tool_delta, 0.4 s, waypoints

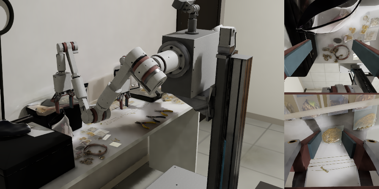R -121 852 2104, 0 100 0, 69 0 73, 41. L -385 656 1565, 0 100 -1, 60 1 80, 78. Camera 865, 0 34 94, 100 0 0

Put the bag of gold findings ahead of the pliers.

R484495478500499491493
